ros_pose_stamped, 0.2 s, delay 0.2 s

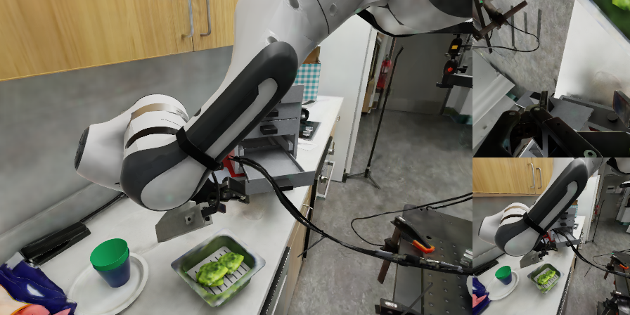R 528 144 171, -28 -71 -65, 79 22 -58, 73. Camera 241 512 545, 53 -70 -47, -80 -59 -3
pose: {position: {x: 0.5276, y: 0.1442, z: 0.1707}, orientation: {x: 0.467, y: 0.778, z: -0.414, w: 0.071}}
gripper: {position: 0.0725}

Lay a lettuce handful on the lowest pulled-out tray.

pose: {position: {x: 0.5205, y: 0.1896, z: 0.1552}, orientation: {x: 0.617, y: 0.735, z: -0.275, w: 0.062}}
gripper: {position: 0.0724}
